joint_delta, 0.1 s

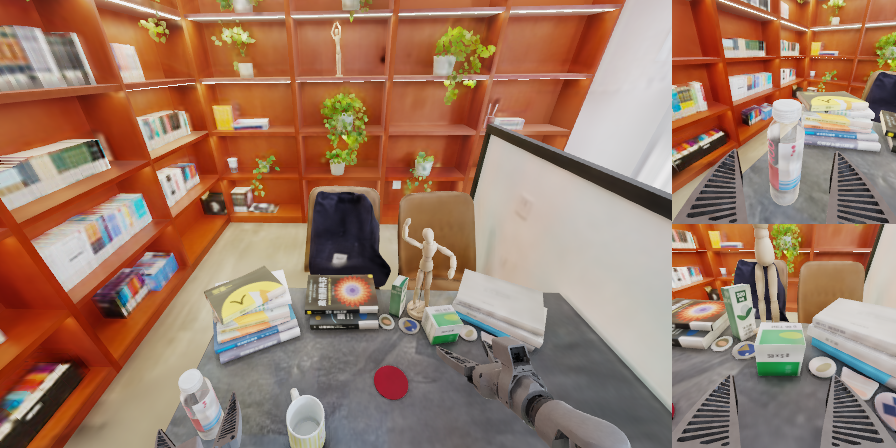R joints -84 -23 9 -118 22 -25 4, 506 -303 64, 86 12 -50, 14 -99 0, 119. L joints 114 0 16 -130 2 -7 40, 312 292 137, 81 47 -34, 50 -86 0, 119. Base. Camera 50 25 716, 86 1 -50, 0 -100 -1

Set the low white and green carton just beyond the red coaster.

R502501496501499500497500
